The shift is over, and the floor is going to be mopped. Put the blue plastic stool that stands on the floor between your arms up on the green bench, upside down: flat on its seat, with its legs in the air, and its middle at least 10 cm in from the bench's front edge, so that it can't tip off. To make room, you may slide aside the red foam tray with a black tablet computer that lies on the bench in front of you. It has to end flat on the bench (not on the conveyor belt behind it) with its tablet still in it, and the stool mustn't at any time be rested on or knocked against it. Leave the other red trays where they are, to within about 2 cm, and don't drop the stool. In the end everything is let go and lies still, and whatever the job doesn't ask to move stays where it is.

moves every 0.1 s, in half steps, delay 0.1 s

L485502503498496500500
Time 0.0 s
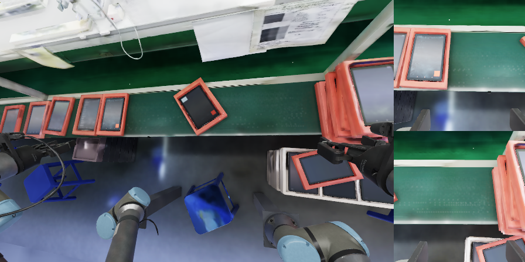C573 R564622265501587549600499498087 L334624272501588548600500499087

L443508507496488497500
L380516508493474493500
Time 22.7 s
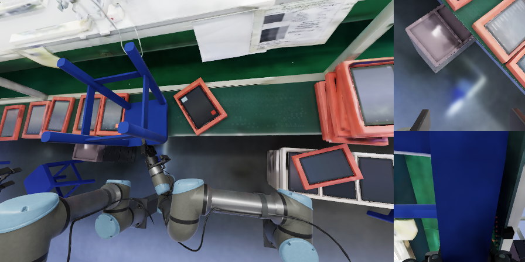C573 R364713286461500592500600500042 L239644238494594534570480568087

R500530498
R500522498
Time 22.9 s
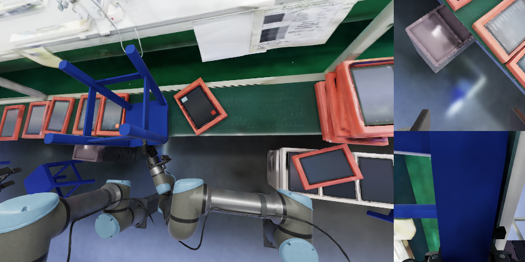C573 R364715286461500592501600501042 L239644238494594534570480568087

R500512498500500500534
R500506498500500500534
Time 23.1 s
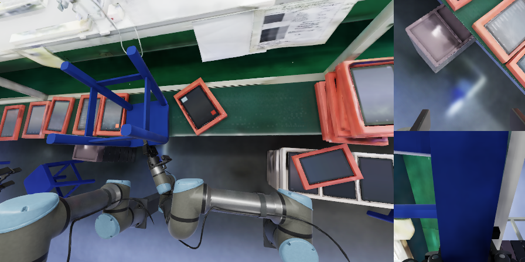C573 R364717286461499592501600501042 L239644238494594534570480568087

R500504500500500500534
R498506498498500500527
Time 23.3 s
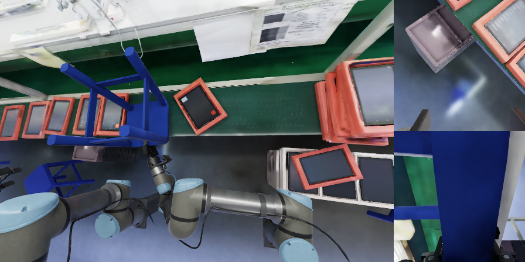C573 R364717286461499592500600501054 L239644238494594534570480568087

R498506498498500500515
R500506498
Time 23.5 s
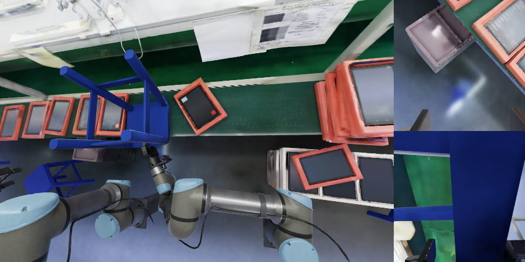C573 R364718286461500592500600500074 L239644238494594534570480568087

hold
hold
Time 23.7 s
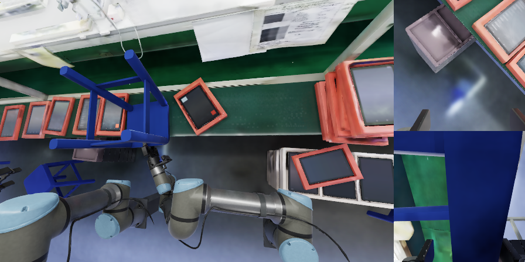C573 R364718286461500592500600500076 L239644238494594534570480568087

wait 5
R504498489
R508496479
R512496474
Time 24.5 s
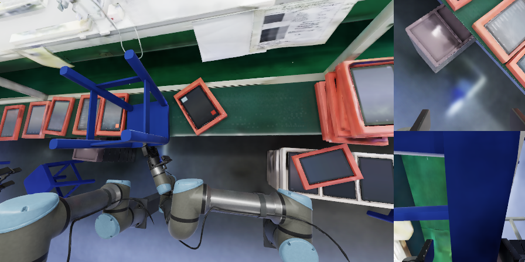C573 R364718285461500592500600500076 L239644238494594534570480568087

R512496474
R512496472
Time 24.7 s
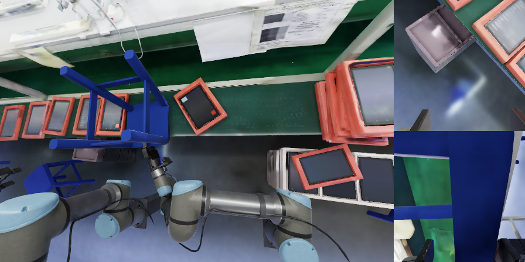C573 R365718282461500592500600500076 L239644238494594534570480568087

R512496474
R512496474
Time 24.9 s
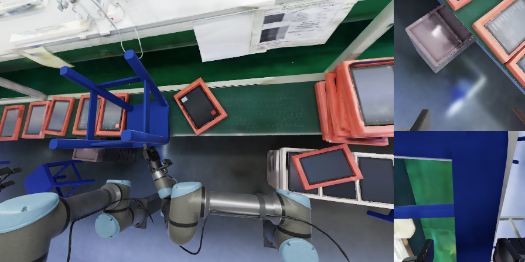C573 R367718280461500592500600500076 L239644238494594534570480568087

R512496474
R512496474
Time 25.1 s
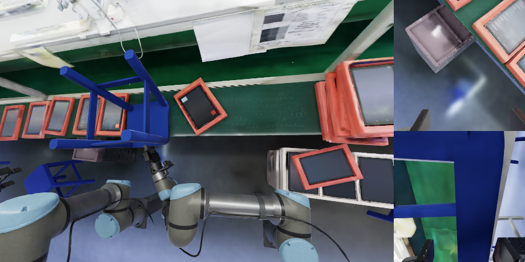C573 R368717277461500592500600500076 L239644238494594534570480568087

R497488485502500500484
R485482493502500500484
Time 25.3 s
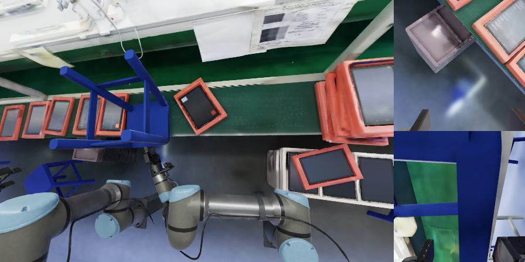C573 R368717276461500592500600500076 L239644238494594534570480568087

R478478499500500500485
R478480498
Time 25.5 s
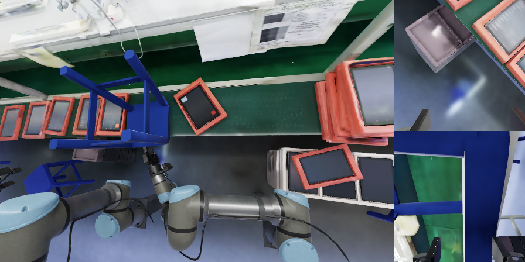C573 R367715275461499592500600501060 L239644238494594534570480568087

R476476499
R476476497
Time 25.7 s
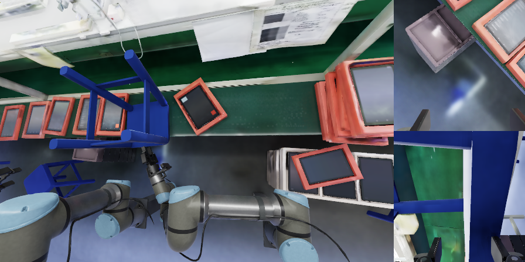C573 R365713275461500592501600500060 L239644238494594534570480568087

R485486511
R493492523
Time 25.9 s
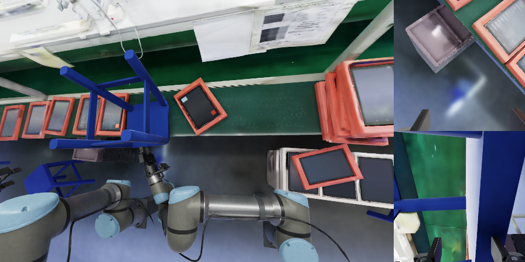C573 R363712274461500592501600500060 L239644238494594534570480568087

R499498533
R499502533
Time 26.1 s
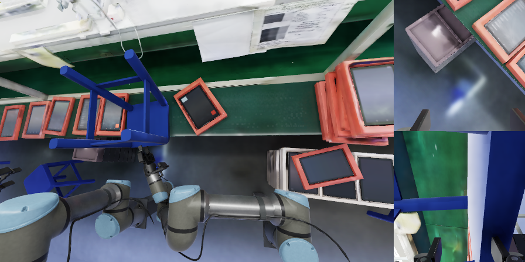C573 R362711277461500592500600500060 L239644238494594534570480568087

R501504535
R501504535
